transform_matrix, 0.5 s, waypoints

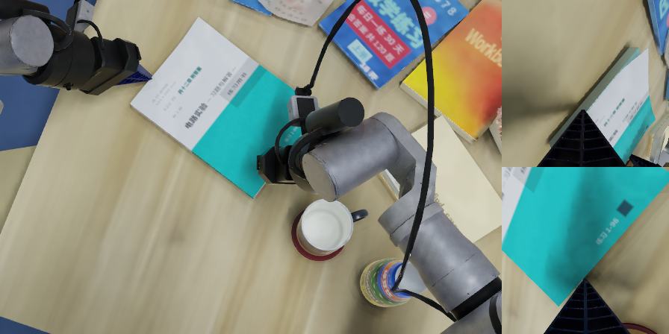R 398 2 18, 9 36 -93, 33 -89 -31, 0. L 490 263 22, 37 -44 -82, 47 -67 57, 0. Camera 179 -21 1010, 21 7 -98, 30 -95 0
right matrix: 0.941 0.327 0.088 0.398 0.276 -0.891 0.360 0.002 0.196 -0.315 -0.929 0.018; gripper: 0.000
left matrix: 0.804 0.468 0.367 0.490 0.593 -0.675 -0.439 0.263 0.042 0.571 -0.820 0.022; gripper: 0.000

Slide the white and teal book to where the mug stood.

right matrix: 0.929 0.361 0.078 0.359 0.309 -0.876 0.370 0.051 0.202 -0.320 -0.926 0.024
left matrix: 0.848 0.427 0.314 0.471 0.529 -0.711 -0.463 0.287 0.026 0.559 -0.829 0.019
